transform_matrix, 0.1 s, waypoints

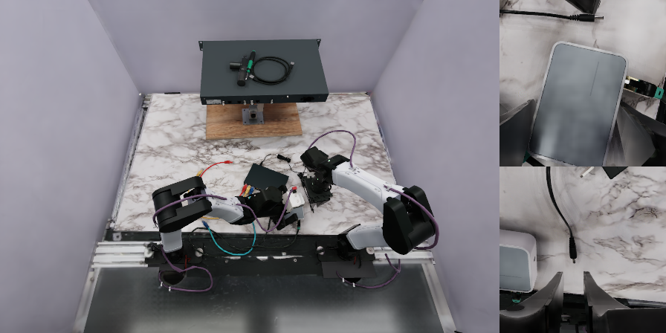R 166 -209 51, 8 1 -100, 18 -98 0, 19. L 145 -111 26, 22 -82 -53, -97 -26 -1, 79. Camera -171 38 933, 49 -1 -87, -1 -100 0
right matrix: 0.981 0.178 0.082 0.166 0.178 -0.984 0.011 -0.209 0.083 0.004 -0.997 0.051; gripper: 0.019
left matrix: 0.128 -0.966 0.225 0.145 -0.518 -0.258 -0.815 -0.111 0.846 -0.012 -0.533 0.026; gripper: 0.079

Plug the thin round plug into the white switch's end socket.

right matrix: 0.982 0.173 0.078 0.167 0.173 -0.985 0.000 -0.208 0.077 0.014 -0.997 0.037; gripper: 0.018
left matrix: 0.236 -0.894 0.382 0.142 -0.474 -0.449 -0.758 -0.114 0.848 -0.002 -0.530 0.035; gripper: 0.058
